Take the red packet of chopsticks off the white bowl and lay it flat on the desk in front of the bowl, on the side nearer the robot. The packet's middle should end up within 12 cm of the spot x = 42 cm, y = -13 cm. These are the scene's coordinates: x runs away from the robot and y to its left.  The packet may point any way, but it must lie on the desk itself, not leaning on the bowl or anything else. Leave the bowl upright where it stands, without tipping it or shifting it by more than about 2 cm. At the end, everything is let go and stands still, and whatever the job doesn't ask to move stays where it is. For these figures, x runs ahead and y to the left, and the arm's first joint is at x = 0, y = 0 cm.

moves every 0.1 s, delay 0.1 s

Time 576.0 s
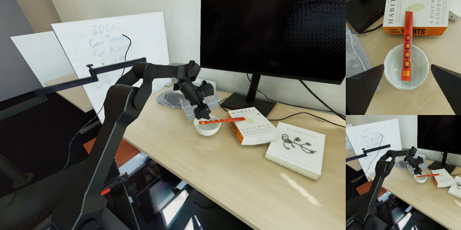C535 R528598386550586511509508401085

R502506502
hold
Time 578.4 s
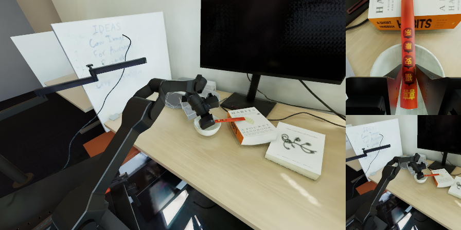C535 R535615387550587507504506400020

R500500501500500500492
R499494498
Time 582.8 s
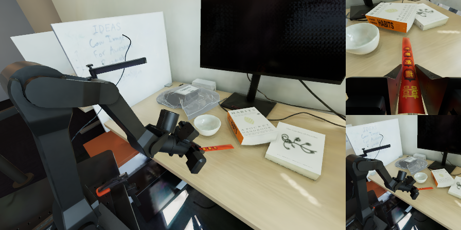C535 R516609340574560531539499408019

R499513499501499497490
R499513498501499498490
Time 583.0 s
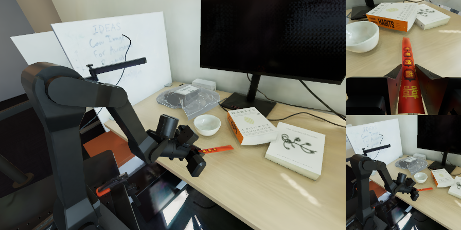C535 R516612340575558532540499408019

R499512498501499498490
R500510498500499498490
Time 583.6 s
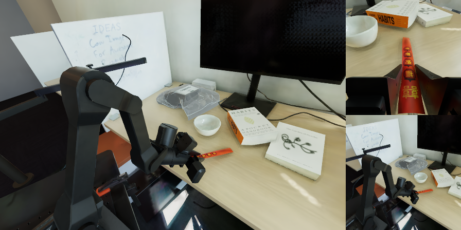C535 R516617339576555534542499409019

R499507499
R499506499500500499490
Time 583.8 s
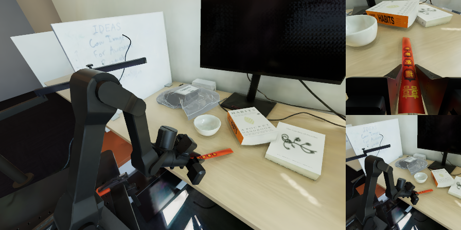C535 R516619339577553535542499409019

R499506499
R500506499500499499490
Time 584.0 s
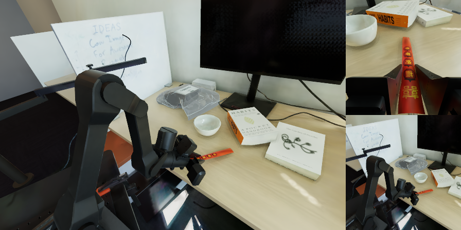C535 R516619339578552535542499409019

R499506499
R499506499500499499490
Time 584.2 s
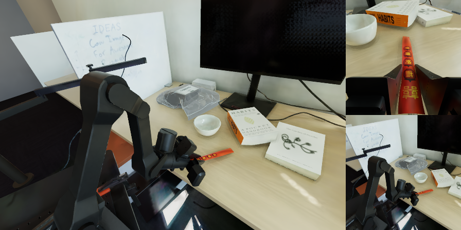C535 R516620339578551536542499409019

R499506499
R499507499
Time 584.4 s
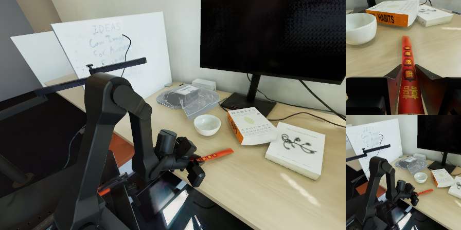C535 R516621339578550536543499410019

R499506499500500500490
R499506499500500499490
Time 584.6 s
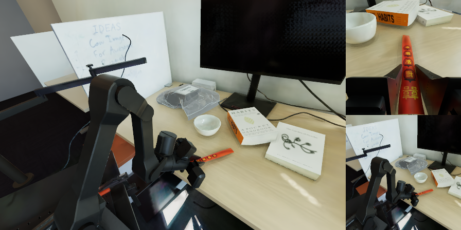C535 R516622339579550537543499410019

R499506499
R499506499501499499490
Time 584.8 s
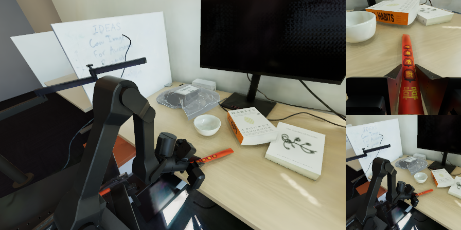C535 R516623338579549537543499410019

R500505499
R500502500
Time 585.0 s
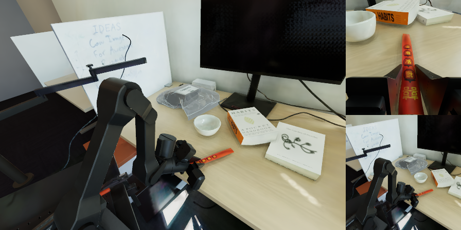C535 R516624338579549537543499410019

hold
hold
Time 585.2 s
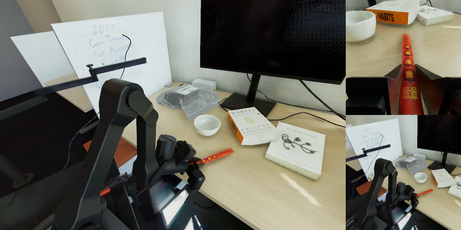C535 R516624338579548538543499410019

hold
R499501500499500501534
R499501499499500501534
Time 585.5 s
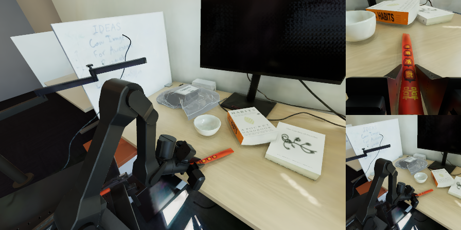C535 R516624338579549537543499410023

R500494499500500500526
R500487501
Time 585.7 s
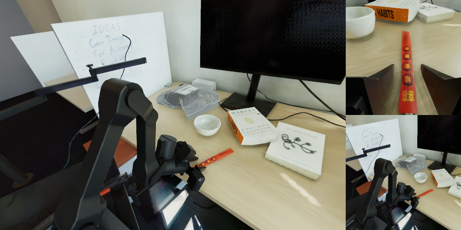C535 R516625338578550537544498410048

R500472500
R500460499
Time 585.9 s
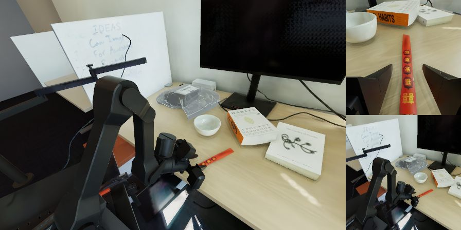C535 R516621338579549538544499410054

R500454500
R499456500
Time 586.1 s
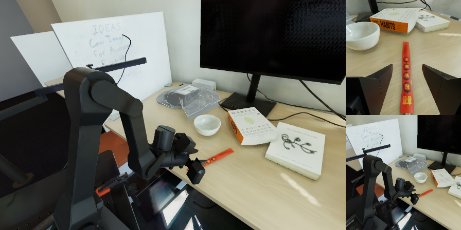C535 R516612338579549538544499410053

R499474499
R501490500
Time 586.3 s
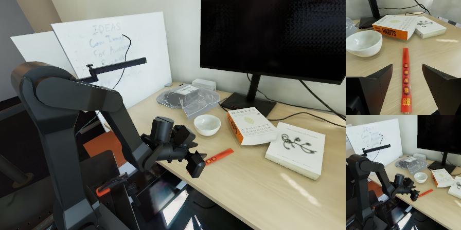C535 R516606338579549538544499410053

hold
hold
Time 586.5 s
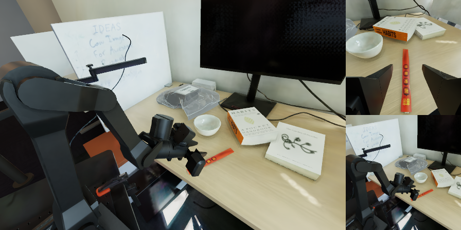C535 R516604338578549538544499410053

hold
hold
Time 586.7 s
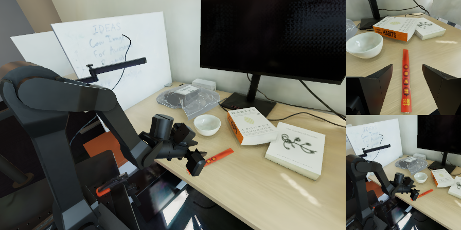C535 R516604338578549538544499410053

hold
hold
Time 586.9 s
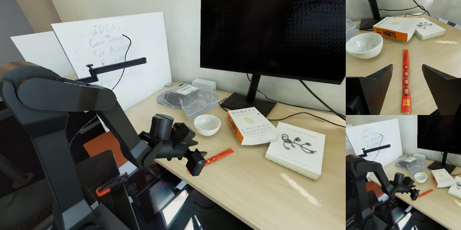C535 R516603338579549538544499410053

hold
hold
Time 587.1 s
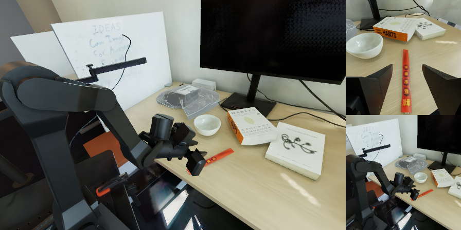C535 R516603338579549538544499410053

hold
hold
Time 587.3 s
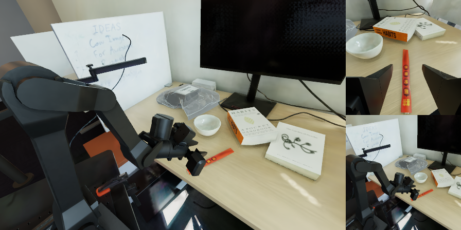C535 R516603338579549538544499410053

hold
hold
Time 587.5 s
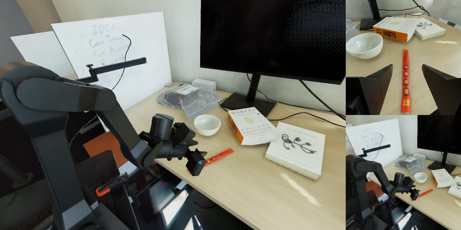C535 R516603338579549538544499410053

done
